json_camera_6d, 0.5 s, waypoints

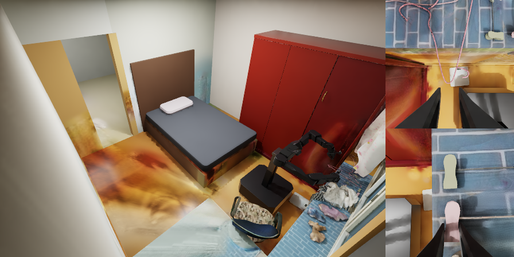R 1657 606 2223, 43 47 77, 60 49 -63, 20. L 1741 373 2345, 32 92 22, -77 39 -50, 24. Base. Camera 1852, 0 -79 -61
{"right": {"position": [1.657, 0.606, 2.223], "rotation": [0.674, -0.735, 0.077, 0.603, 0.486, -0.633], "gripper": 0.020}, "left": {"position": [1.741, 0.373, 2.345], "rotation": [0.547, 0.010, -0.837, -0.775, 0.386, -0.501], "gripper": 0.024}, "base": [0.000, 0.000, 0.000]}

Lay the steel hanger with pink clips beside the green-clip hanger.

{"right": {"position": [1.657, 0.606, 2.223], "rotation": [0.668, -0.740, 0.081, 0.607, 0.478, -0.635], "gripper": 0.036}, "left": {"position": [1.742, 0.373, 2.346], "rotation": [0.550, 0.020, -0.835, -0.774, 0.387, -0.500], "gripper": 0.025}, "base": [0.000, 0.000, 0.000]}
